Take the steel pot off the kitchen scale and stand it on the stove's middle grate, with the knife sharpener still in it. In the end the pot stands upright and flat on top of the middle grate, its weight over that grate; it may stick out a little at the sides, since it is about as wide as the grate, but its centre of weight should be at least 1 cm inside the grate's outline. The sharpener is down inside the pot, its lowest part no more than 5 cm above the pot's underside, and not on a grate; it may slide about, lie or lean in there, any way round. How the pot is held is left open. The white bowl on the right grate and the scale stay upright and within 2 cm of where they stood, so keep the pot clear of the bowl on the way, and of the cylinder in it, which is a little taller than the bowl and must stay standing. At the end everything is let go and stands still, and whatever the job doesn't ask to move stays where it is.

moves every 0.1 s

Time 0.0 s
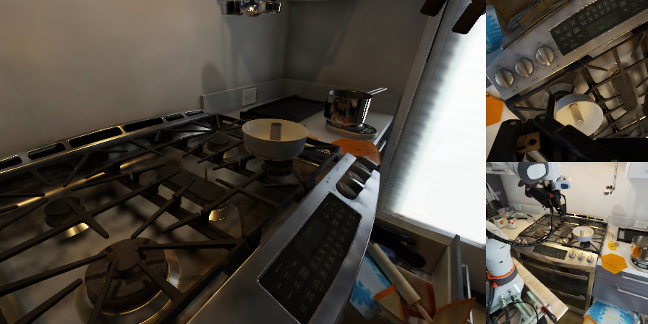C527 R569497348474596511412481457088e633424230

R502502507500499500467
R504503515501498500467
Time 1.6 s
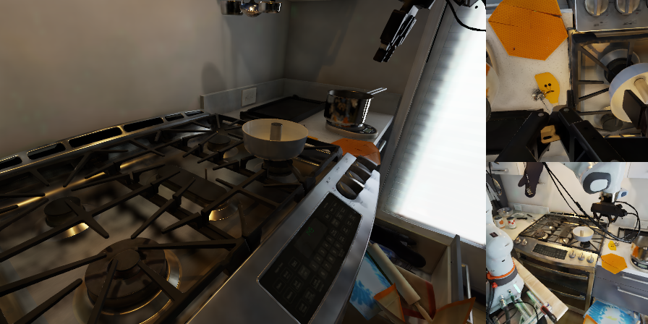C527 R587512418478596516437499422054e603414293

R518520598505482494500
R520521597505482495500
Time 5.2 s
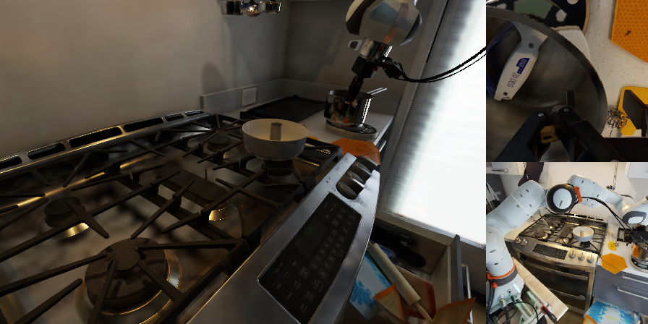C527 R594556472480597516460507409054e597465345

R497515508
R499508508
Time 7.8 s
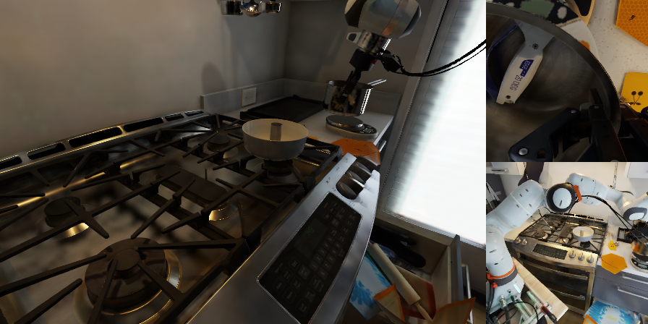C527 R592549474479596519460509409008e597464344

R508467498
R509474498
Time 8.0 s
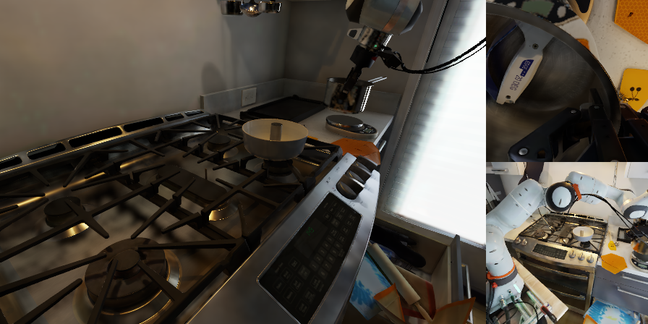C527 R592547474478596519460509409008e597463344

R509477498
R509477498
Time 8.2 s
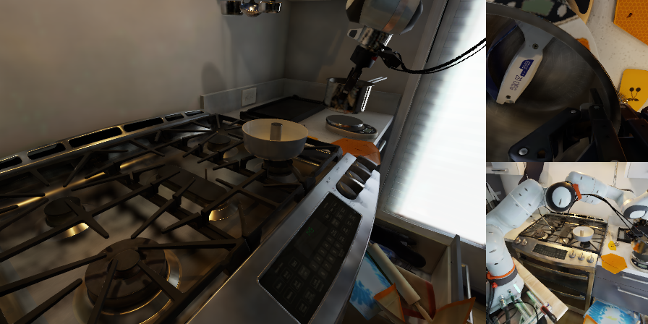C527 R592547474479596518460509409008e597463344

R508477499
R507478499
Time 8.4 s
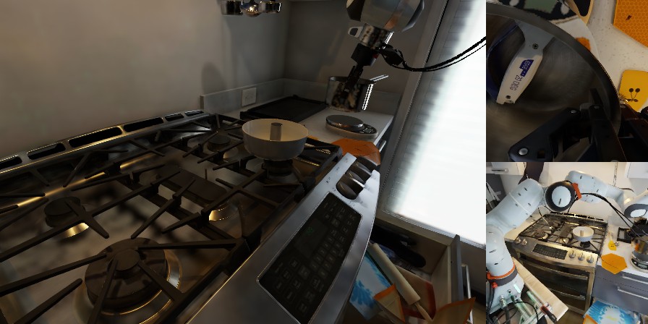C527 R593545474480596518460509409008e597462344

R505483499
R502490499
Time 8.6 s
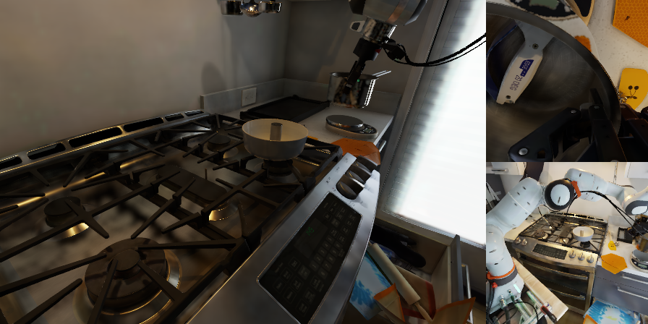C527 R594541474481596518460509409008e598461343

hold
R500504499
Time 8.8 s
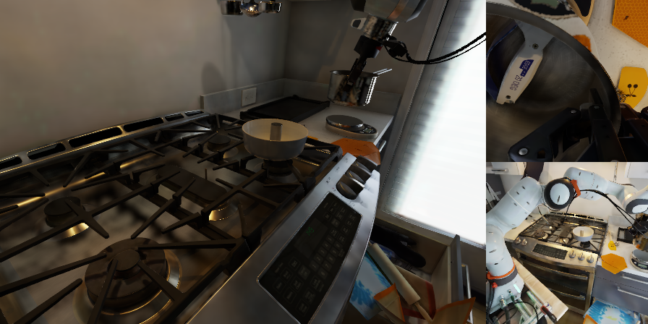C527 R594540474481596518460509409008e598460343

R500506500
R500506500
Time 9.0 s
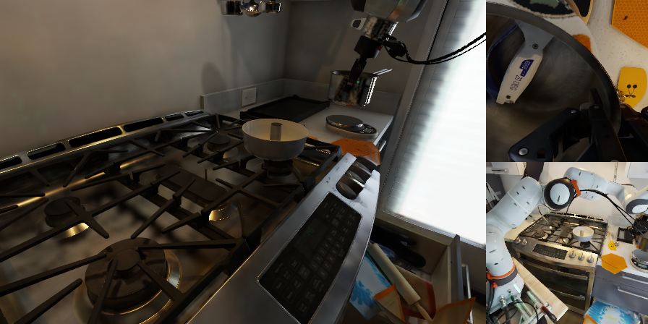C527 R594540474481596518460509409008e598460343

R500505500
R499504501
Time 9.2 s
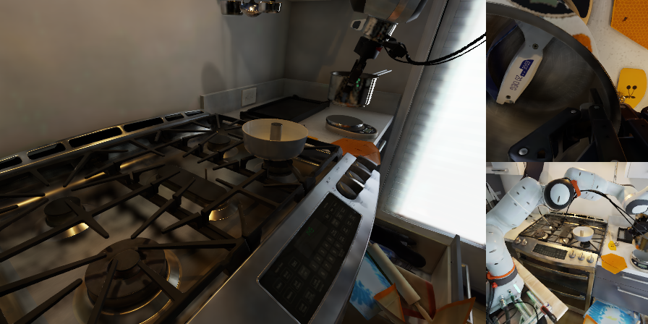C527 R594541473481597518460509409008e598460343

R499502501
R499501502
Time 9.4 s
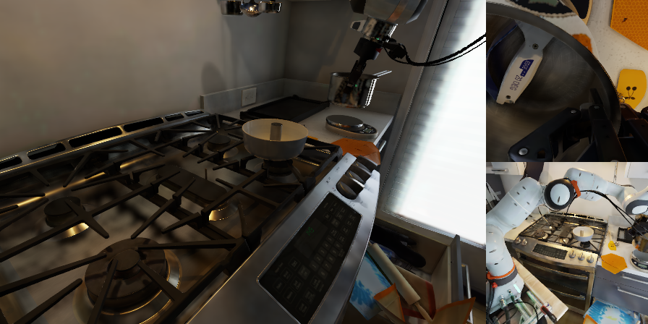C527 R594542473481597517460509409008e598460343

R499500502
R499499502
R499499502
R499493501
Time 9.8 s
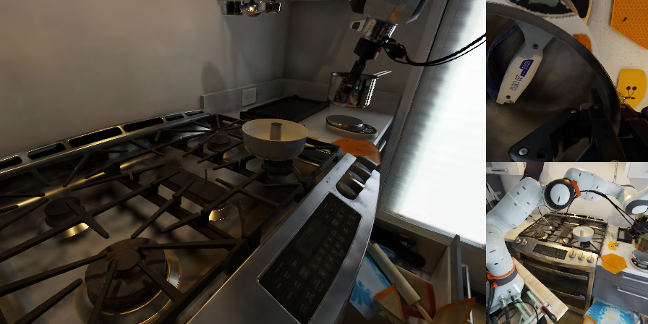C527 R594542473481597518460509409008e597460343

R498487500
R493478495500499500492
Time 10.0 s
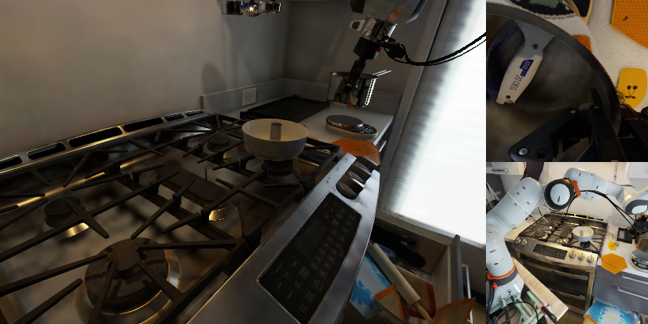C527 R593541474481596518460509409008e597460343

R488469490
R477465479500498500492
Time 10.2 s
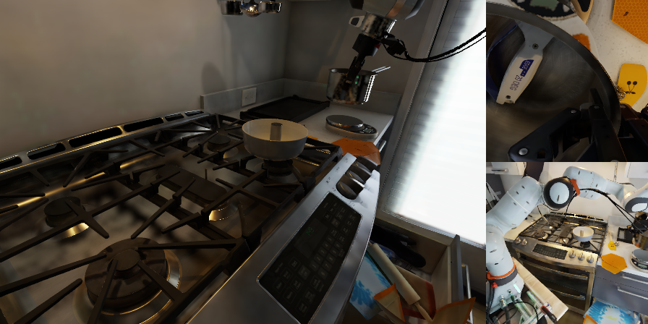C527 R592537474481596519461511409008e597458342

R469465467499497500492
R458472454498496500492
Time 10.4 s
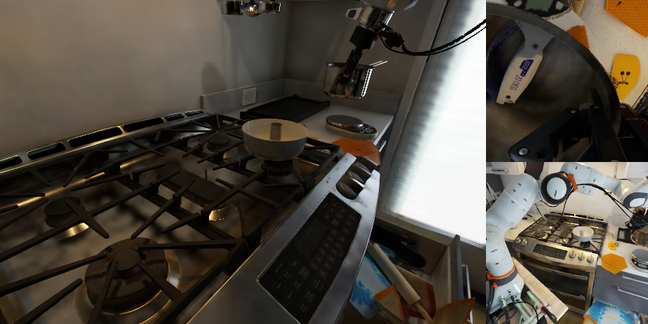C527 R586533471481596519463511408008e594454340

R451477445498495501492
R445485436498495501492
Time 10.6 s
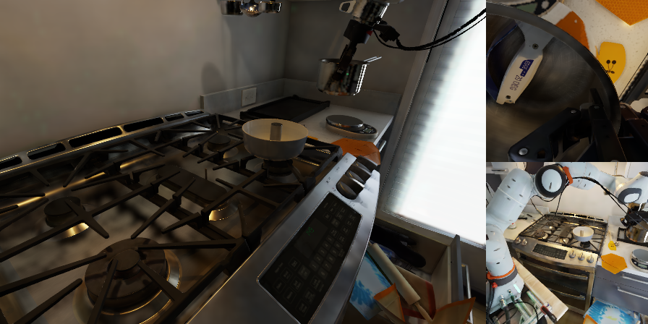C527 R578530466480596518465511407008e591448335

R441490430498494501492
R439494426499494501492
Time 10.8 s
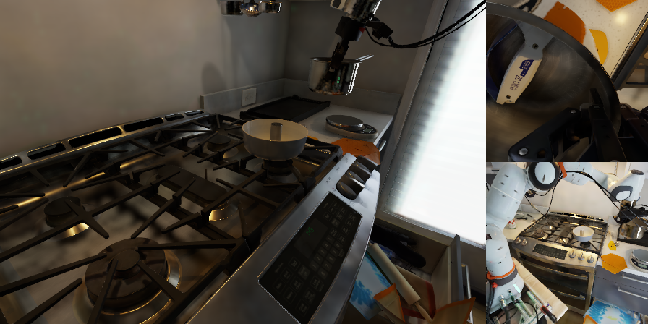C527 R569529458480596517468510406008e587441329

R438495425499493501492
R438496425499492501492
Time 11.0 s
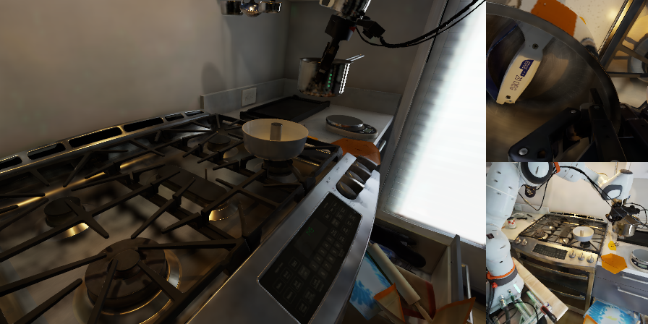C527 R558529449479597516472510404008e585436323

R439495425499492501492
R440494427499492501492
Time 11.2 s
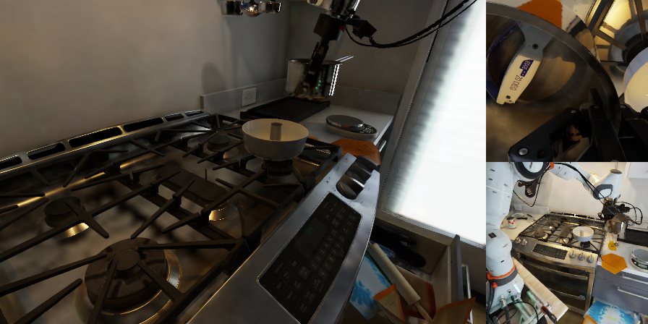C527 R548529439479597515477509403008e583432317

R441493429500492501492
R442493431500492501492
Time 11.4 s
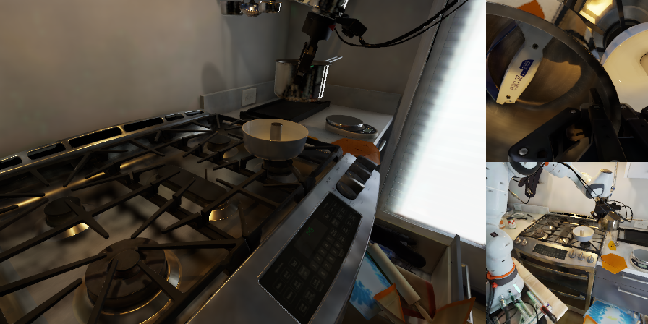C527 R537529430478597513481509402008e582428312

R442493432500492501492
R442493433500492501492
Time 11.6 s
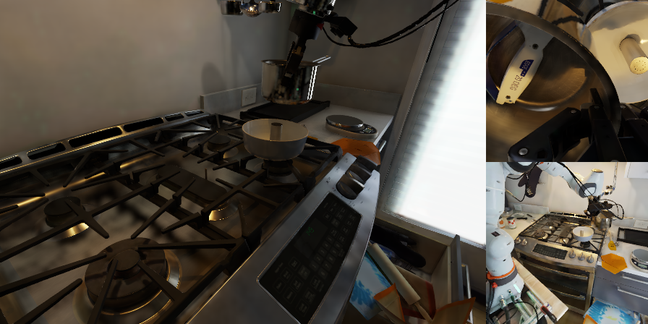C527 R527529421477597512485509401008e581426308

R442493435501493500492
R442493436501493500492
